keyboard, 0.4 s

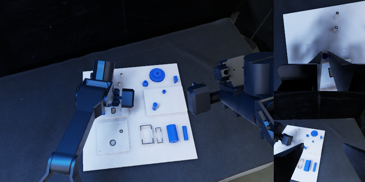R 189 502 276, -23 66 71, 96 2 29, 86. L -100 732 339, 2 90 43, 100 1 -6, 10. Camera 771, 0 90 44, 100 0 0

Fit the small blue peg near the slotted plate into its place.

R> a3 f22 w7 k1 x45 L> r3 w1 i1 z24
